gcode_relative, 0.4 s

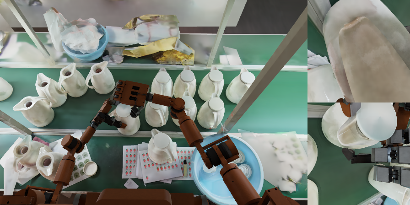R 547 116 220, 1 -8 -100, -90 -43 3, 49, tips -128 -46 138, -171 -122 122, -122 -132 129, -99 -157 116. L 520 143 127, -49 -77 -42, 76 -14 -63, 89, tips -127 32 147, -188 154 114, -162 182 115, -131 203 104. Camera 27 -47 1271, 47 2 -88, 1 -100 -2

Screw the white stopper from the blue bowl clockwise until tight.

T1 G91 G1 X-0.6 Y-0.3 Z-0.1 A0.0 B0.0 C0.2 S46.3
T1 M100 (middle) 2.0 1.8 -0.4
T1 M100 (ring) 1.3 1.3 -0.3
T2 G91 G1 X0.0 Y0.0 Z0.0 A0.0 B0.0 C0.0 S87.2
